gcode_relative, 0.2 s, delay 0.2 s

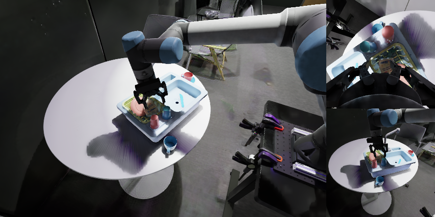R 693 162 140, -23 -3 -97, 74 65 -19, 66. Camera 436 586 658, 30 -60 -74, -89 -45 0

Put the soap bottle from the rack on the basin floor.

G91 G1 X0.5 Y0.1 Z0.0 A-0.3 B-0.1 C0.2 S66.2
